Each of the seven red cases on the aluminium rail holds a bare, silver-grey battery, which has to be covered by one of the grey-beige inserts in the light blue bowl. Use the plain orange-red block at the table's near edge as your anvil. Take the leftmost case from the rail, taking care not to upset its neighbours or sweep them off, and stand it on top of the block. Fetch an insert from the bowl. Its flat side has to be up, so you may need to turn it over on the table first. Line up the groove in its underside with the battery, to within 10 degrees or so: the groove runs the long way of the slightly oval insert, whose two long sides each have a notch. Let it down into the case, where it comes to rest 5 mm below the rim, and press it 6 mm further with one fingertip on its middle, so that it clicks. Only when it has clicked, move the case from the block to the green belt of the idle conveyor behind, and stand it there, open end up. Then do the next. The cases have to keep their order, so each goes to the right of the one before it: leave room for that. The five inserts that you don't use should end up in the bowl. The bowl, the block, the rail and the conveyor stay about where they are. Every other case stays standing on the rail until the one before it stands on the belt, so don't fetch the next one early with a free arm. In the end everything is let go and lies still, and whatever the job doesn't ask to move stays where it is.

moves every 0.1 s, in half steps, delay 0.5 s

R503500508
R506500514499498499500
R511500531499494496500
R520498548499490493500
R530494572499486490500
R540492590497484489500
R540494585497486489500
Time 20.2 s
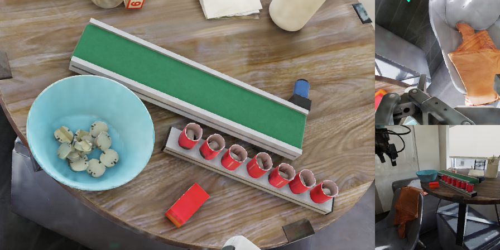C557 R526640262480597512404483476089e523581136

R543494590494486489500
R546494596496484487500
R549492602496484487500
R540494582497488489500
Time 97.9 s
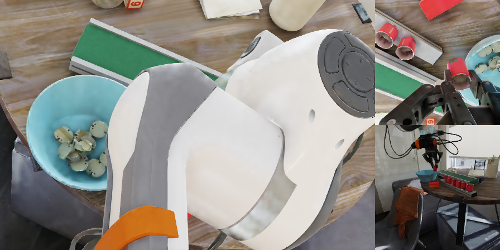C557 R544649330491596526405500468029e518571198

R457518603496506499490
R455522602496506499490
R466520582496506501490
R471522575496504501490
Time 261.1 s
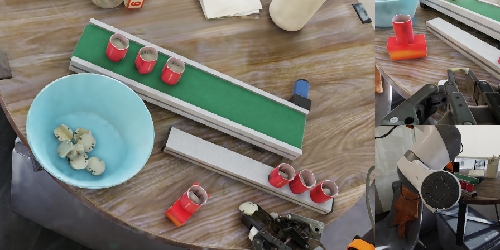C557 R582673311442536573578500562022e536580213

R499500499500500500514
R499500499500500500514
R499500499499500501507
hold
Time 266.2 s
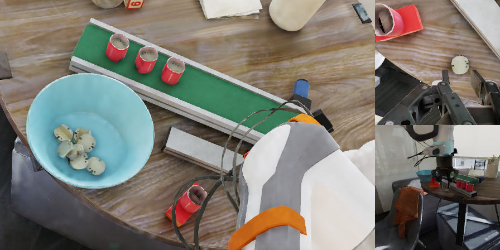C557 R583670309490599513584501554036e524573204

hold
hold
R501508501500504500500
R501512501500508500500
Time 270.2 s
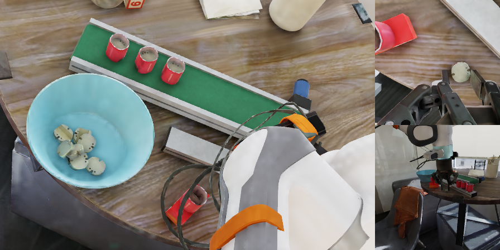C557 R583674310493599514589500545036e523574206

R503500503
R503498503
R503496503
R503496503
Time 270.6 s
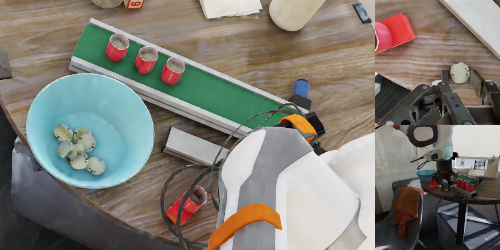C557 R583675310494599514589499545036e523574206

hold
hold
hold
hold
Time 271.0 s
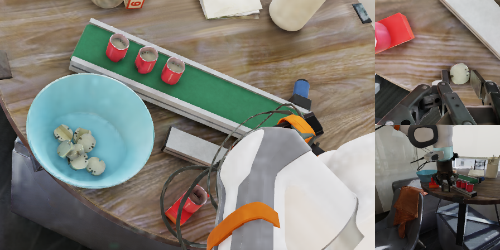C557 R583676310494599514589499545036e523574207

hold
hold
hold
hold
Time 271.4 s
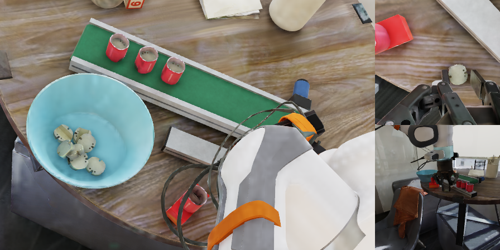C557 R584675311494599514589499545036e523574207

hold
R496500499499500501464
R496500499499500501464
R496500499499500501467
R499500499499500501477
R500500500500500500478
R500500500500500500478
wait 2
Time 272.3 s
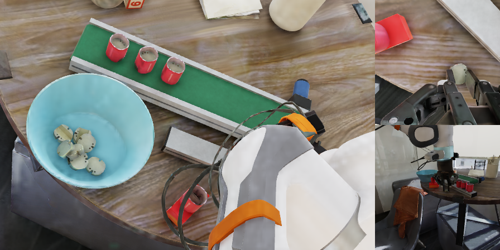C557 R583675311494599514589499545023e523574207

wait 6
R501492499
R501484499
R500470497
R499458496
R484446493496496499490
R472436489491492494490
R448424488487488490490
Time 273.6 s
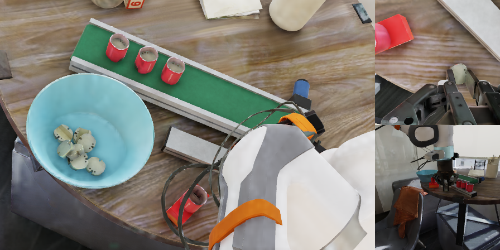C557 R583675311493599514589500545023e523574207

R426416486483488486490
R414418488480488486490
R411424488482488485490
R425440488483490486490
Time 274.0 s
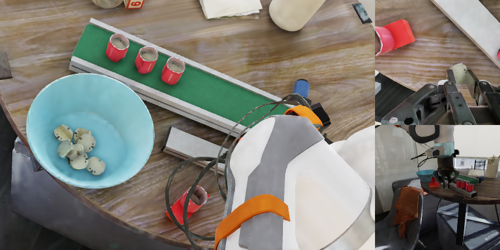C557 R582670312492599513588501548023e523574206

R441456486486492489490
R465472485490496490490
R474482486491498489490
R477488486493500490490
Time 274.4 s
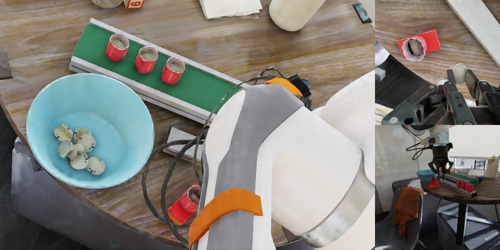C557 R570659312496600504583501555023e521573203

R479488487494500492490
R483494489496502493490
R487500487497502492490
R491502489497502492490
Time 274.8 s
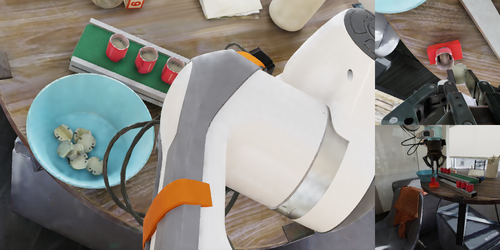C557 R561654311498600498580502559023e520572201

R496508487497502492490
R497514486499504493490
R500514486499504493490
R501514487499504493490
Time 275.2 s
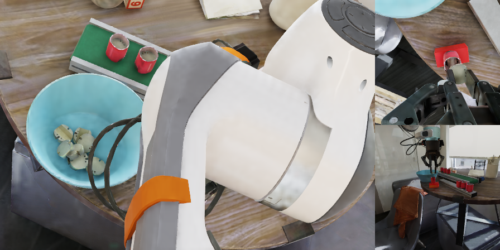C557 R558654311499600496580503560023e519572201

R503514492500502492490
R503510492501502493490
R503508494501502493490
R504506496501502493490
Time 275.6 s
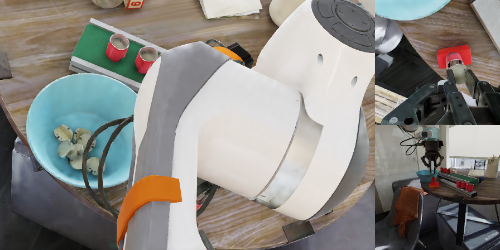C557 R557655311499600495580503560023e519572201

R503506497503502492490
R503506497503502492490
R503506497503502492490
R501504496503502494490
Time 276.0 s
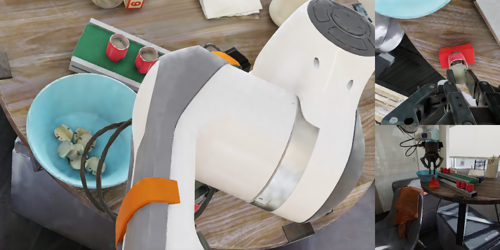C557 R557656310499600494580504560023e519572201

R500500494
R501496493
R501494493
R501496496
hold
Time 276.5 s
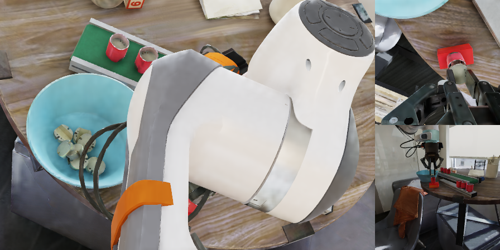C557 R557657311502600495580502560023e519572201

hold
hold
R500502503
hold
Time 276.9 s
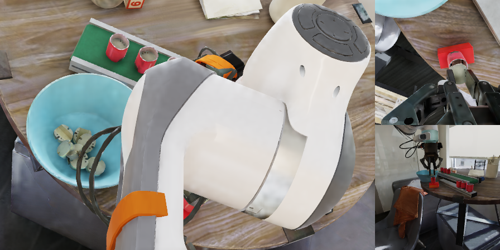C557 R557656310502600496580501560023e519572200

R501502504
R503502503
R503502503
R503502503
R501502504
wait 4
R501496501
R501496501
R501496501
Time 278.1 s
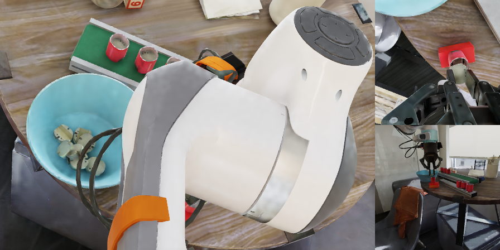C557 R557657310502600496580501560023e519571199

hold
hold
hold
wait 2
R501506501497508500490
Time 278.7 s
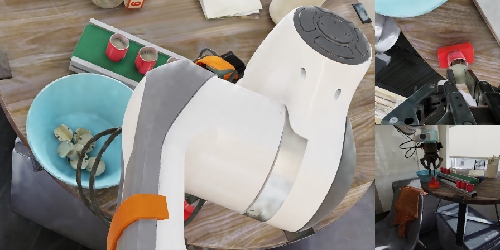C557 R557657310503600496580500560023e519571200

R501510504497514500490
R500510503499514501490
R497508503499510501490
R496502501500506503490
R496500501
R496498501
R494498500
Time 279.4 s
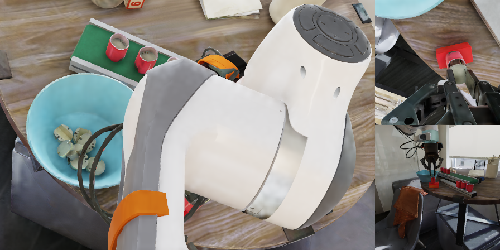C557 R558658310503600495583500556023e519572200

R494500500
R496500499
hold
hold
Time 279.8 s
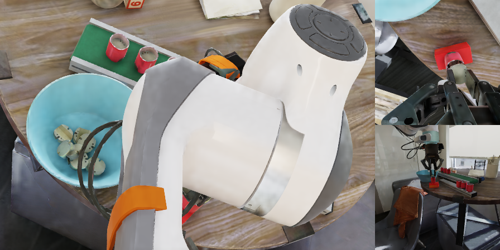C557 R558658311503600495583500555023e519572201

hold
R496504499
R496506499
R496506499
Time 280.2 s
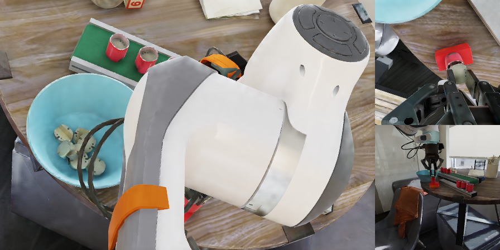C557 R558658311502600496584501554023e519572201

R496506499
R497506497
R497504497
R497504497
R497504497
R499504499
R499502499
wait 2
R500500503
R499502507
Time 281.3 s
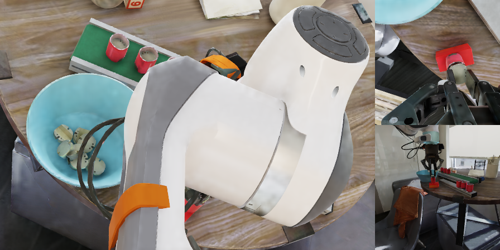C557 R557659311502600495584501554023e519572202

R499502507
R500502506
R500502506
R501502504
R501502504
R501502504
R501502504
R501500504
R501500504
R501500504
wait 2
R501502501
R500506500
R500506500
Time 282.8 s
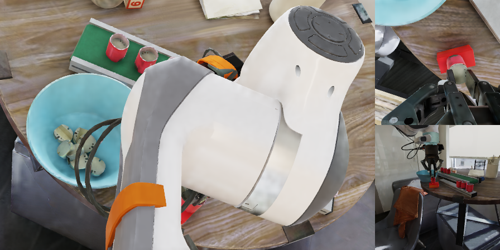C557 R557659311502600495584501554023e519572202

R500504500
hold
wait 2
R500502497500500500519
R500502497500500500519
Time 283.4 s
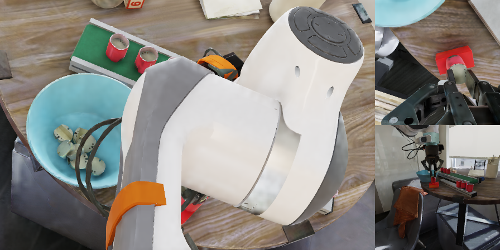C557 R557660311502600495584501554023e519572202

R500502497500500500519
R500500497500500500511
hold
hold
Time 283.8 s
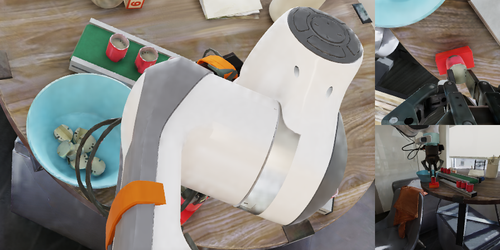C557 R557660311502600495584501554023e519572202

hold
hold
hold
hold
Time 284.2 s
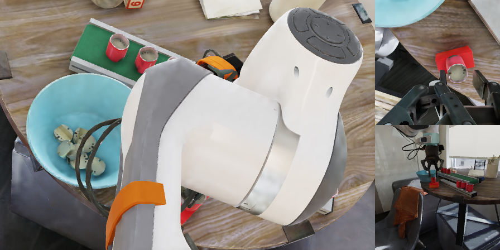C557 R557660311502600495584501554042e519572202

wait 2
R499492499
R499484499
R500476500
R500468500500498500500
R504470504500492500500
R509474508501488501500
R514482511501482501500
R516488513501482501500
R514492511500486503500
R513494515501486501500
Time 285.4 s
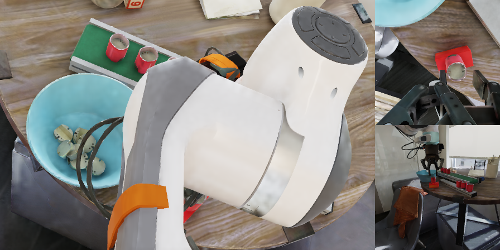C557 R557658312502600497584500554042e519572201

R513498518501486501500
R513500521501488501500
R513502521501488501500
R514504520501490501500
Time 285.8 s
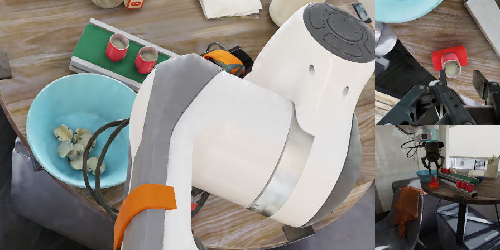C557 R559656312502600498581500559042e519572201

R514506520500492500500
R511506517500494500500
R510504516
R509502514
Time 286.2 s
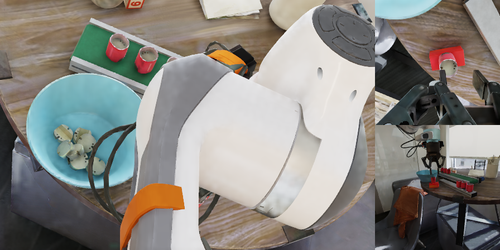C557 R560656313501600500578499563042e519572201

R507500513
R507500513
R507500513
R506500508
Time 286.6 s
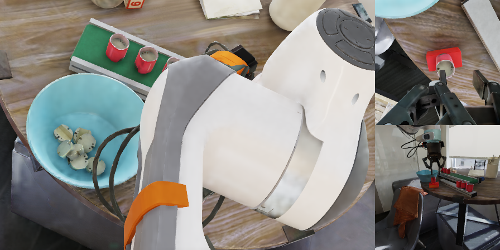C557 R560657314501600501577499564042e519572202

R504500504
hold
R497498497
R497498494
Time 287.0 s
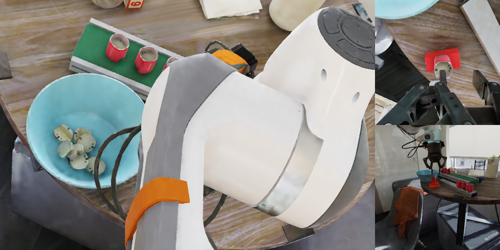C557 R561657315500600501576499565042e519572203

R496498493
R496498493
R497498494
R497498497
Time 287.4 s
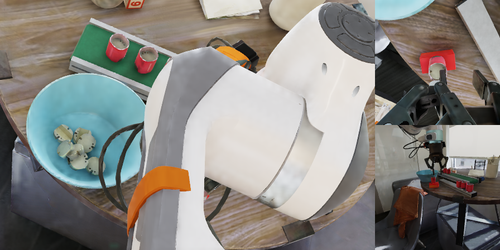C557 R562657316501600501576499565042e519573204

R497498497
R497498497
hold
hold
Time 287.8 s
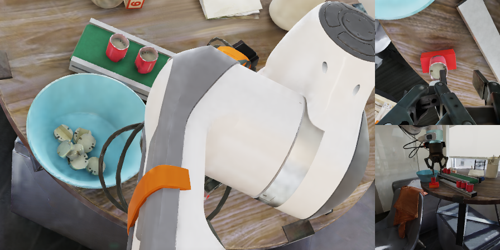C557 R562657316501600500576499565042e519573204

hold
hold
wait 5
R499508499
R499514499
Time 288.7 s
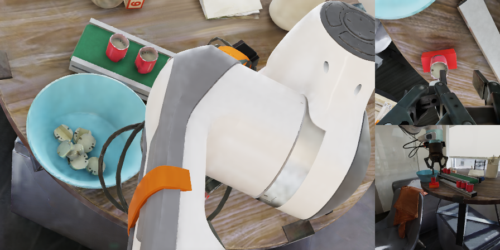C557 R561657316501600500576499565042e519573204

R499520499
R500522500
R501518504
R503512508
R504508510
R503506511
R503506511
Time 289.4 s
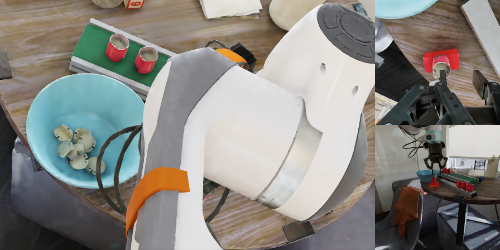C557 R561658315500600499576501565042e519573204

R503506511
R503506508
R503506506
R501504504
hold
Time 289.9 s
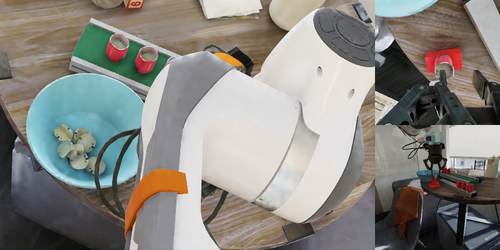C557 R561659314500600499576501565042e519573204

hold
hold
R501506501
R501512501
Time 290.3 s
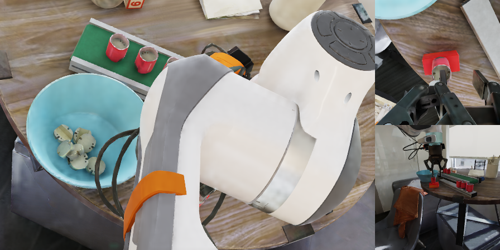C557 R561660315501600500576499566042e519573204

R501512501
R501514501
R501514501
R501514501
R503514500
R503512500
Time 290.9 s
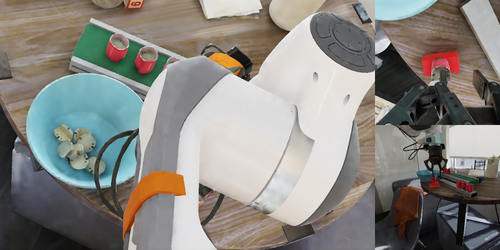C557 R561661316500600501576499565042e519573204

R503514500
R503514500
R503512500
R503510500
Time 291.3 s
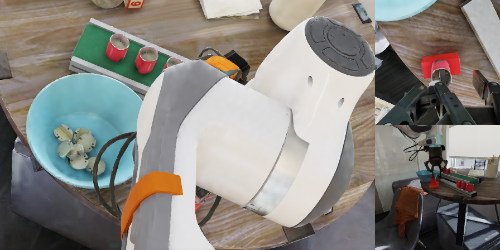C557 R561662316501600501576499565042e519573205

R503506500
R503504500
R503504500
R503504500
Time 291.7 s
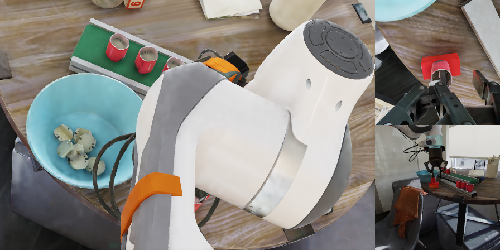C557 R561663316500600501576499565042e519573205

R503504500
R503504500
R503498500
R503494500
R503480500
R503468500
R503460500
R500450500
R496452493501498504512
R493458490506498508512
R487466479513498515510
R483470472518498521500
R480478466523496523500
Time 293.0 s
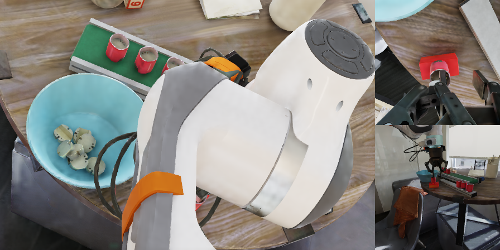C557 R561662316501600502576498565042e519573205

R477484463526496523500
R474488466523494520500
R473490468520494517500
R474496475514494511500
